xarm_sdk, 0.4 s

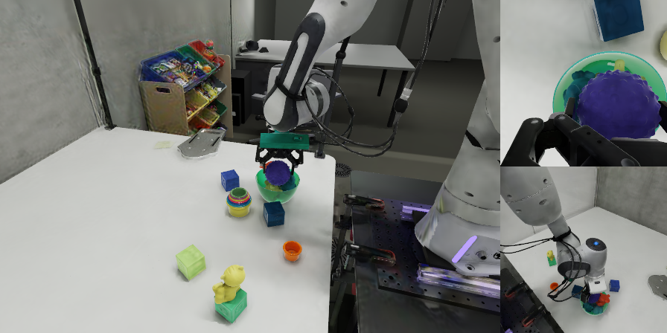R 432 -213 119, 0 -1 -100, 99 17 0, 87. Camera 326 550 640, 21 -81 -54, -97 -26 0
arm.set_servo_cartesian([432.4, -213.0, 119.0, -179.8, 0.4, 99.5])
arm.set_gripper_position(843)

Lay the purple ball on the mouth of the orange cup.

arm.set_servo_cartesian([435.2, -214.7, 114.3, -180.1, 0.0, 100.0])
arm.set_gripper_position(847)
